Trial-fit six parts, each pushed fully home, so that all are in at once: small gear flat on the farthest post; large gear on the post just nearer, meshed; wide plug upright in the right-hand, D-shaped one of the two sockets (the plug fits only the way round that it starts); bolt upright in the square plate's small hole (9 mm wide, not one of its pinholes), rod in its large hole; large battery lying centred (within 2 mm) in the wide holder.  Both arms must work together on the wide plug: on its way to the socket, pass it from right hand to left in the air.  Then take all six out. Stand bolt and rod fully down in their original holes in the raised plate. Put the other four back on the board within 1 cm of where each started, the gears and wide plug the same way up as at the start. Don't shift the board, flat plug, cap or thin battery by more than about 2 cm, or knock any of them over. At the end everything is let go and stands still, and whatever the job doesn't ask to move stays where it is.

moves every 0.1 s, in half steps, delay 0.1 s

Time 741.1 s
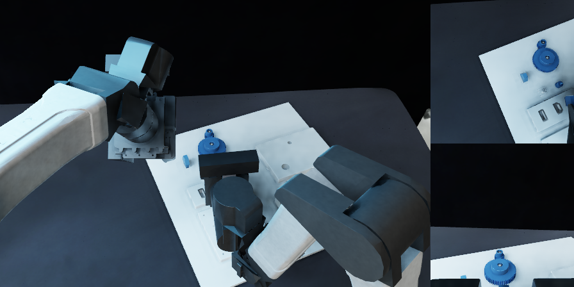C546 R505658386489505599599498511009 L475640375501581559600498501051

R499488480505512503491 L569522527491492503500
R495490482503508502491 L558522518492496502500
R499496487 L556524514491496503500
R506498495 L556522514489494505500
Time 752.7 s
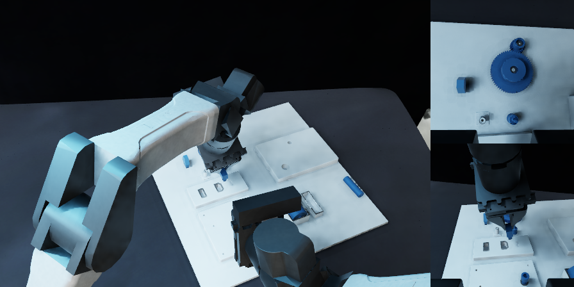C546 R514659355470528591595500531022 L505668392491586551591486539009

R498494503 L496500495
R498496503 L498488496
R498494503 L498490496
R496494502 L499488497
R496494502 L499490497
R496494502 L499490497
R496494502 L499490497
R496494502 L499490497
R496494502 L499490497
R496494502 L499490497
R496494502 L499494494506500502492
R496494502 L499496494514500505492
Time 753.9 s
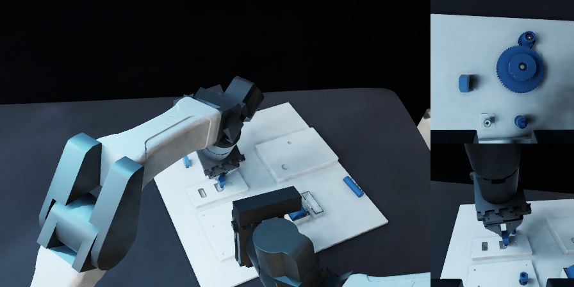C546 R514660355471528592595500530022 L504671392489587549591489540009

R497494501 L499500497514500505492
R499494502 L504498508513500502492
R499496502 L503500507509500504492
L501500506508500503492
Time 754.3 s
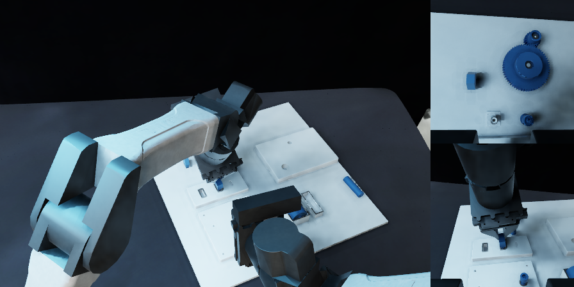C546 R514659355471527592595500530022 L502671390488585551591488540009

L501502503508502503492
L500502500506502502492
L501504498505502503492
L501504496
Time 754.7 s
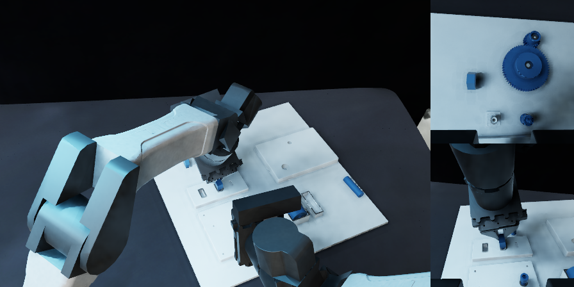C546 R514659355471527592595500530022 L502671390489584552591487540009

L499506494
L500506493
L500504493
L499502494
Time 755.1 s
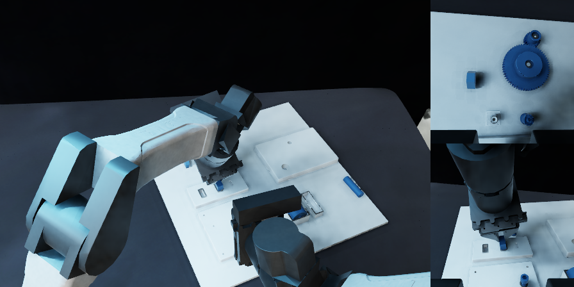C546 R514659356471527592595500530022 L503672390489584553591487540009

L499500494
L499500494
L499500494
L498502496
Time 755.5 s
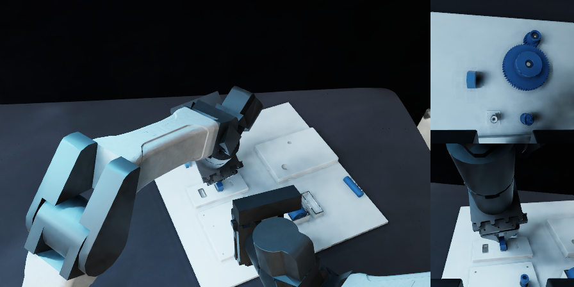C546 R514659356471527592595500530022 L503672390488583554591487540009

L498500496
L498502496
L498502496
L498502496
L498502496
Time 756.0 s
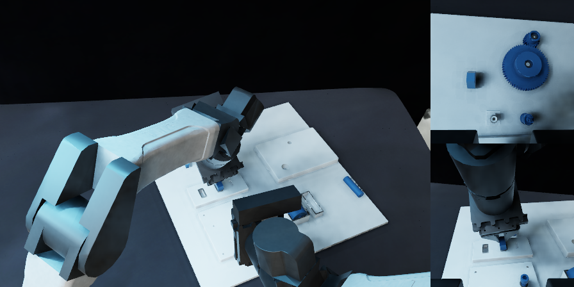C546 R514659356471527592595500530022 L503672390488583554591487540009

L498502496
L498502496
L498502499
L502504501
L502506501
L502508501
L502510501
L502514501
L502512501
L502512501
L502512501
L500512500
L502512501
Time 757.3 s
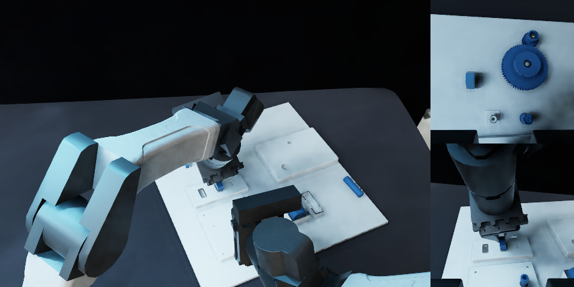C546 R514659356471527592595500530022 L503672390488583555591488539009

L502512501
L502512501
L502512501
L502512501
L502512501
L502510501
L502510501
L502510501
L502510501
L500510500
L500506500
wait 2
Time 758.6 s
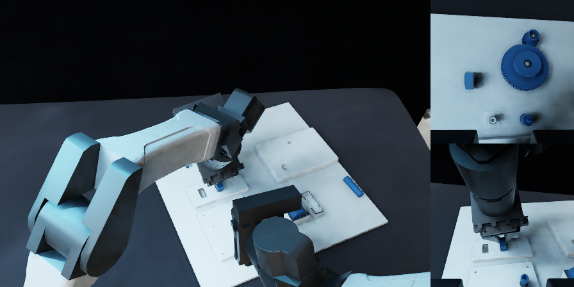C546 R514659356471527592595500530022 L503673390487583555591488539009

hold
L500498500
L499492502500500500492
L499492502500500500515
L500492500501500498515
L500490500501500498514
L502486504
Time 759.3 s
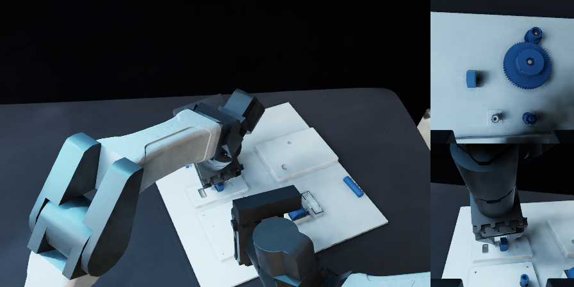C546 R514659356471527592595500530022 L502673390486583553591490539024

L503482507
L504478505
L504466505
L504454505
L504426505505500496500
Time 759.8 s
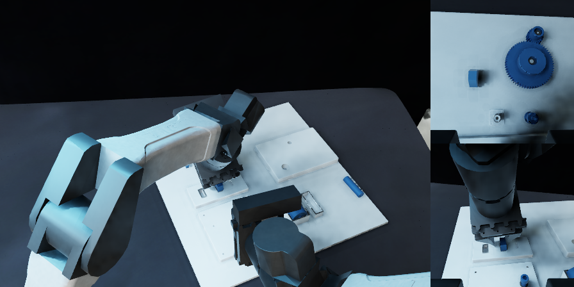C546 R514659356471527592595500530022 L502673389486584553591491539023

L503402507506500495500
L479380498509502497500
L457366492514506497500
L437372482517508497500
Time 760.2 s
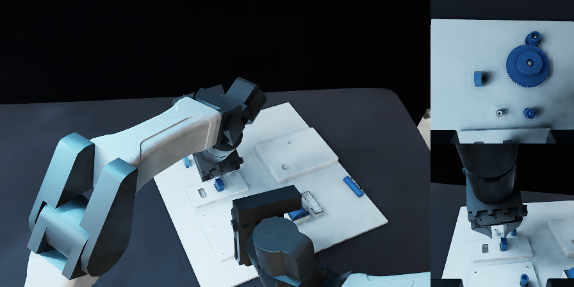C546 R514659356471527592595500530022 L501667387484585550592495538023

L425370483523508494500
L420380487524508492500
L428394495527510492500
L438404502531514490500
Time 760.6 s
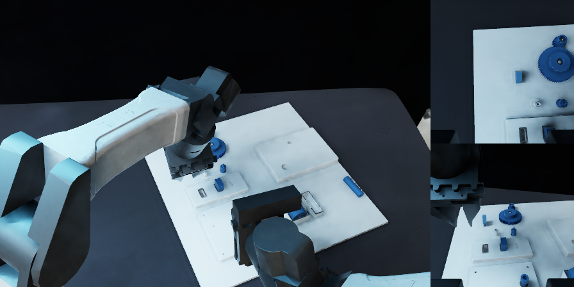C546 R514659356471527592595500530022 L487657380481585549594500535023

L443408502532514488500
L443404502532516488500
L444398508533516486500
L443398505535516488500
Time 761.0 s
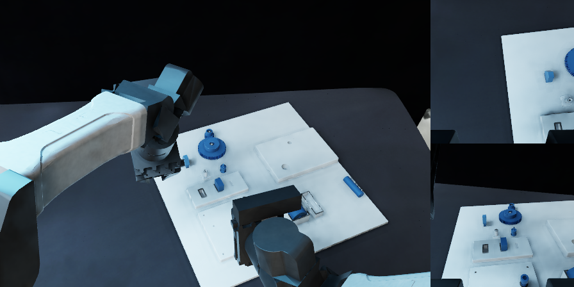C546 R514659356471527592595500530022 L474652375482584551595503530023

L443402502535516488500
L441408498534516489500
L441410498533516491500
L441412498533516491500
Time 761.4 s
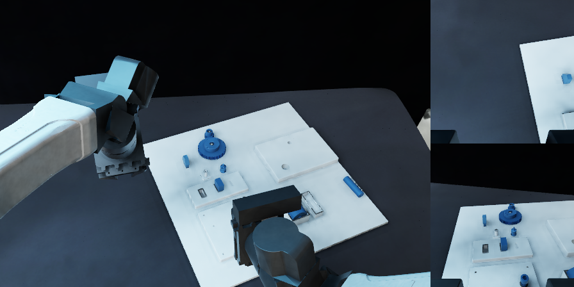C546 R514659356471527592595500530022 L461645371484582555597502525023

L440412496533518494500
L438414494533518494500
L438414492532518495500
L437416493532520495500
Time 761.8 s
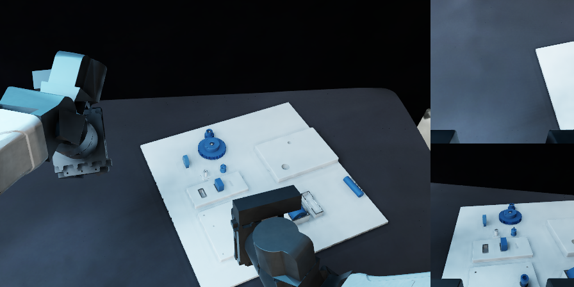C546 R514659356471527592595500530022 L449639366487580559598501521023

L442420492531520497500
L465432498529518496500
L476438500528516497500
L479442498526516498500
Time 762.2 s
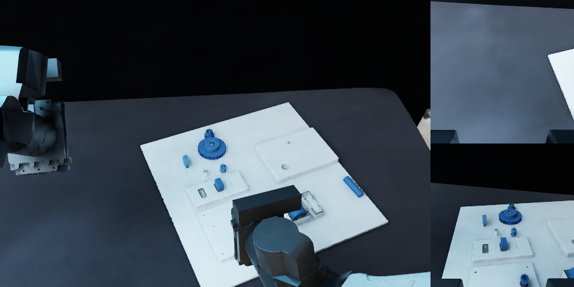C546 R514659356471527592595500530022 L438633363489577563599501516023

L475444498526512498500
L475442498527510499500
L482446498526510498500
L489450498526510498500
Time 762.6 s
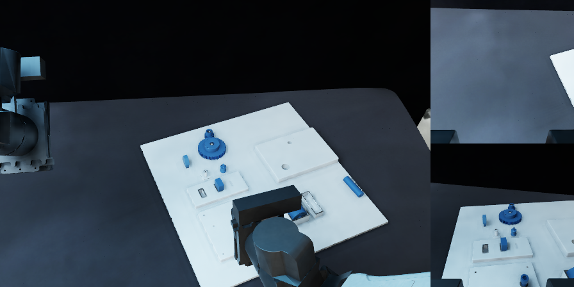C546 R514659356471527592595500530022 L433631362492576564599500513023

L489452498523508499500
L489452498523506499500
L488450499523506499500
L489450498523506499500
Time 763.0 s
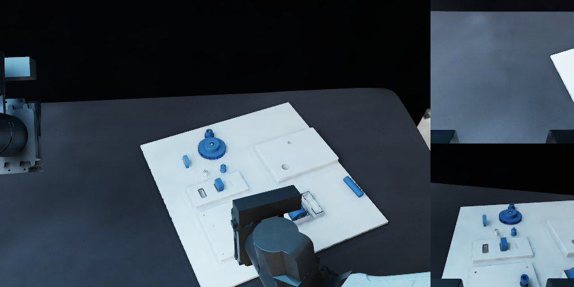C546 R514659356471527592595500530022 L431630361493575565599500510023

L494450498523506499500
L500452500523504499500
L503454502523504499500
L503454502523504499500
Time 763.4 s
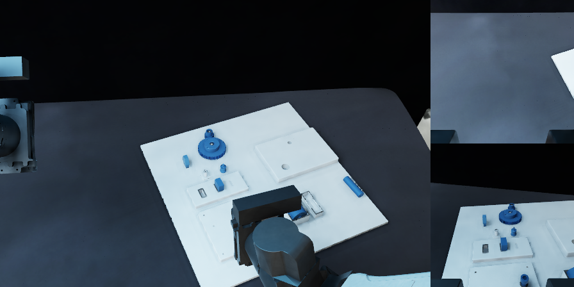C546 R514659356471527592595500530022 L429629361494575566600500509023

L503456502522502500500
L502456501522502500500
L501458503520502499500
L500470507516500498500
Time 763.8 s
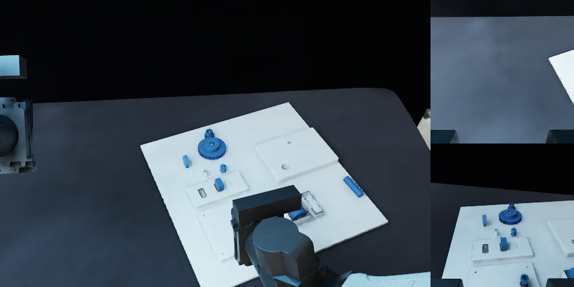C546 R514659356471527592595500530022 L430626360495573569600499508023

L499484512510500500500
L499496512
L500500507
L501502503
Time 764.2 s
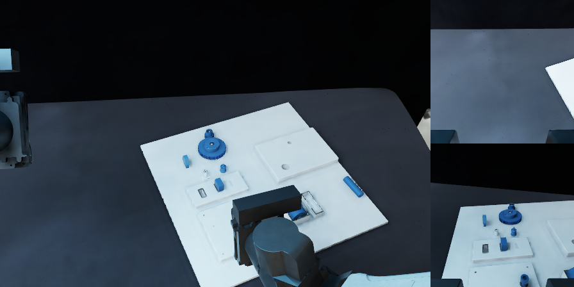C546 R514659356471527592595500530022 L430623361495568573600499508023

hold
L500504500
L500504500
L500504500
L500504500
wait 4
R500482500
R502464501497502501500
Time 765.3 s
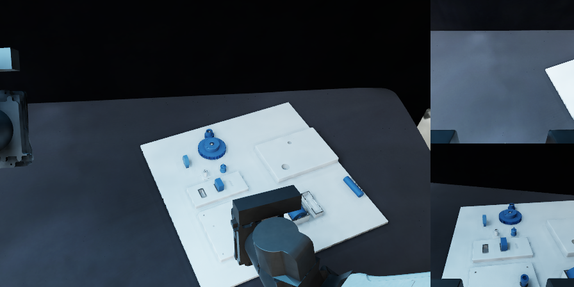C546 R514659356471527592595500530022 L430623361495568573600499508023

R508456506487510505500
R516464508474520506500
R532500507459528506507
R544536503451534505507
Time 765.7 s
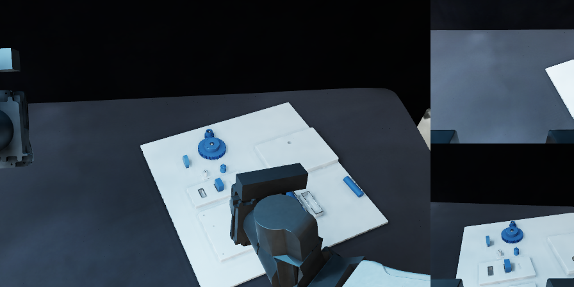C546 R512646359472524593596509527023 L430623361495568573600499508023

R552556499446536505509
R551558496445538506500
R547554498445538506506
R544552496446538509500
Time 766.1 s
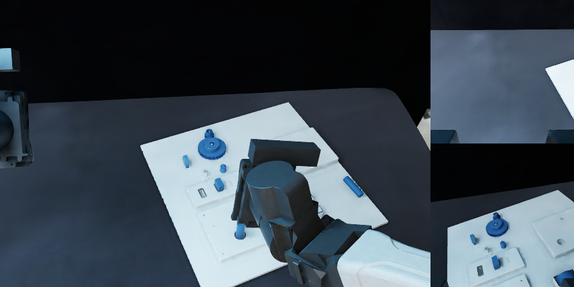C546 R517646362484540590598519508034 L430623361495568573600499508023

R541550494446536509507
R538550490444536511505
R536548490445534513507
R535544488445534513500
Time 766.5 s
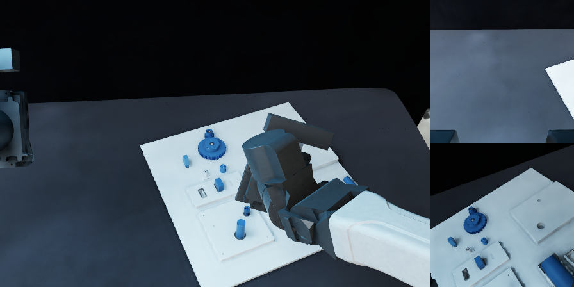C546 R522647366497556583596526486042 L430623361495568573600499508023

R535544485445534513506
R530542484444534515500
R530540481446534516507
R530538481446534516505
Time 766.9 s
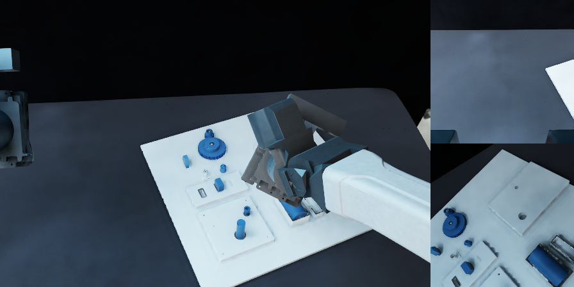C546 R526648369504571570589529464049 L430623361495568573600499508023

R529538479446534516507
R528536480446536516500
R526534479444536518507
R526532479444536518500
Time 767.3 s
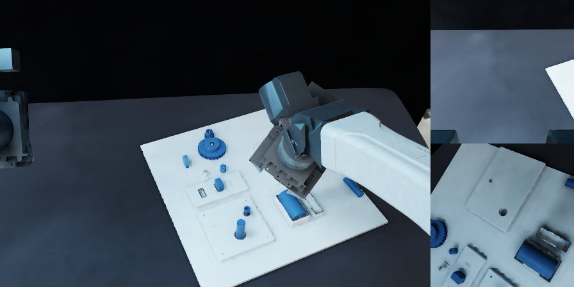C546 R530649372508584554578528444057 L430623361495568573600499508023

R525528478444536518506
R524528475444536518500
R522526474446536519507
R522526474446536519505
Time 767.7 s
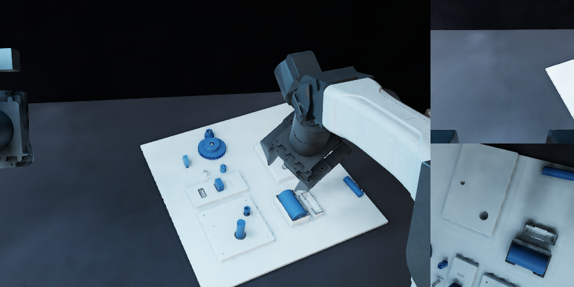C546 R534649375508593536564522427064 L430623361495568573600499508023

R521528476445536521507
R520530477443536519500
R517552478450532517500
R514566476458524512500
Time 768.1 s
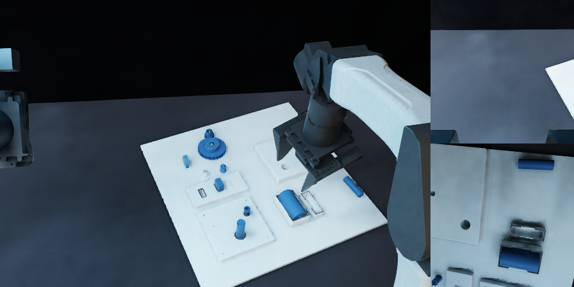C546 R538651378504599517549513414072 L430623361495568573600499508023

R507562471467516509500
R502560475476510508500
R502558475481508504500
R505562479483506503500
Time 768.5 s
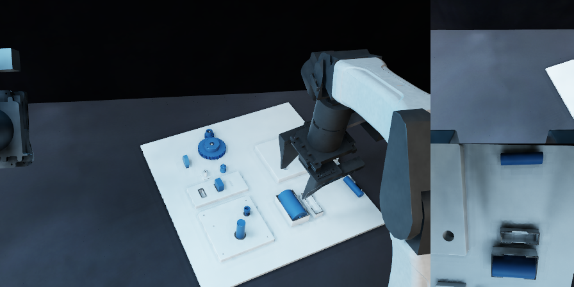C546 R540657377500600506543506410072 L430623361495568573600499508023

R505562486486506503500
R504554493489506502500
R503550495492506502500
R503548495492504502500
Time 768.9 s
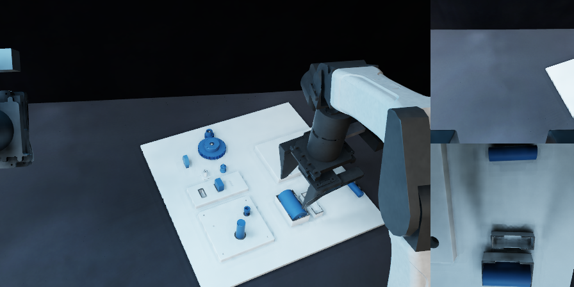C546 R540662376500600503542503410072 L430623361495568573600499508023

R504550493492504502500
R504550493492504502500
R506546492492504502500
R504540491490504500500
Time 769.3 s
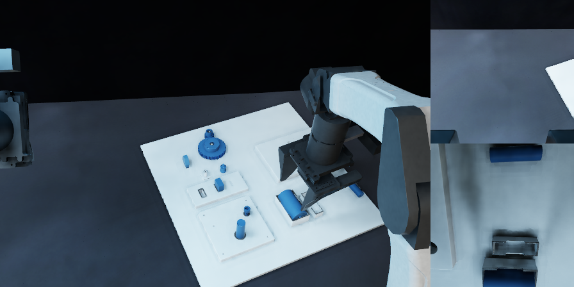C546 R540665376500600504542503409072 L430623361495568573600499508023

R504536491490504500500
R502534489490504500500
R502532489492504502500
R503530488492504502500
